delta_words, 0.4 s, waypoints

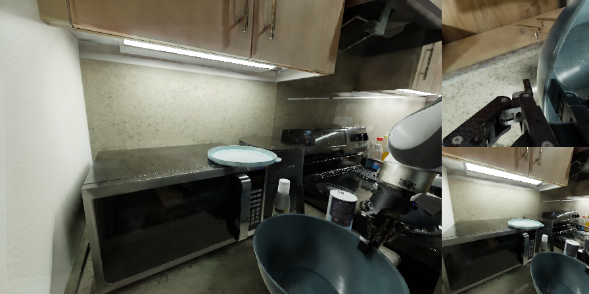R 377 329 377, -26 96 -5, -94 -27 -21, 24. Camera 440, 1 22 98, 100 -3 0

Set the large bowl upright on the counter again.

R right 1 up 2 away 1 tipaway 0 open 2
